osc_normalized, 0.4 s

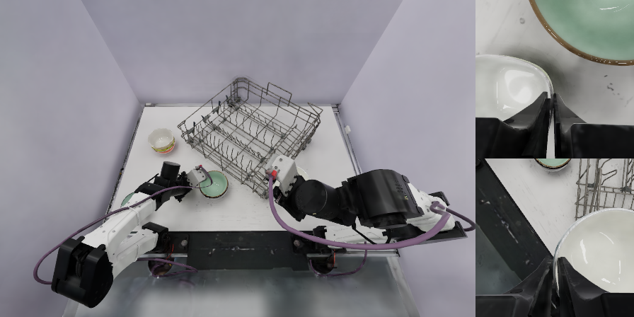R 65 -97 352, 46 57 -69, 82 -57 8, 4. L 209 222 53, 45 -35 -82, -80 -57 -19, 3. Camera -111 10 853, 51 0 -86, 0 -100 0

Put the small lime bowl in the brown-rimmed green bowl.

[0.000, 0.000, 0.000, 0.000, 0.000, 0.000, 1.00, 0.041, -0.010, 0.151, -0.027, -0.040, 0.004, 1.00]
